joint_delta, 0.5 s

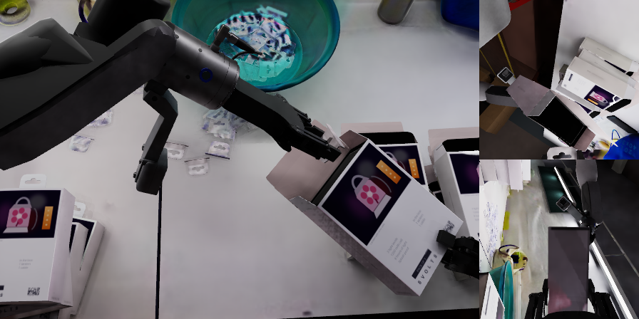R joints -62 47 26 -121 -76 -48 -54, 225 -169 256, 43 87 24, -14 -20 97, 48. L joints -106 47 99 -99 79 -51 43, 333 -15 346, -23 -81 -54, 84 11 -53, 39. Camera 124 95 803, 38 -3 -92, -5 -100 1

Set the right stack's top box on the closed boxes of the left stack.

R513559480512494503460457 L502556500456572556573493
